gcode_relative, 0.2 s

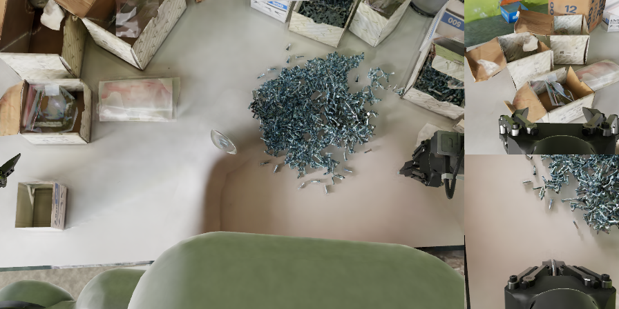R 315 -356 40, 0 20 -98, 100 -1 0, 7. L 288 464 145, 75 -28 -61, -37 -93 -3, 89. Camera 107 -3 1021, 22 2 -98, 7 -100 0

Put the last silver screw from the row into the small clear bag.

T1 G91 G1 X1.4 Y-10.1 Z3.1 A0.0 B0.0 C0.0 S5.1
